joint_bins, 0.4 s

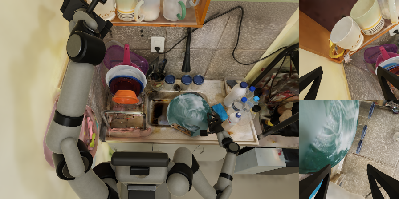R joints 45 47 53 -116 -47 -47 -7, 362 -402 126, 88 32 -34, 25 29 93, 61. L joints -154 29 -92 -48 70 62 -44, 403 168 822, 89 7 -45, -25 -76 -60, 89. Camera -105 -28 1190, 48 1 -88, 3 -100 1

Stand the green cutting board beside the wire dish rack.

122 132 128 165 123 89 133 173 128 128 128 128 128 128 128 253
